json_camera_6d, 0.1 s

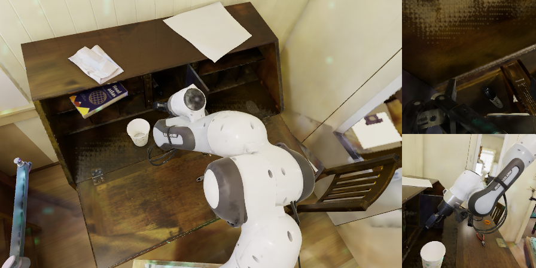R -136 -105 1095, -34 -1 94, -94 -8 -34, 88. Camera 1017, 13 -47 -88
{"arm": {"position": [-0.136, -0.105, 1.095], "rotation": [-0.077, 0.997, -0.017, -0.938, -0.078, -0.339], "gripper": 0.088}}

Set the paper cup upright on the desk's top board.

{"arm": {"position": [-0.141, -0.084, 1.087], "rotation": [-0.333, 0.901, -0.278, -0.854, -0.413, -0.315], "gripper": 0.088}}
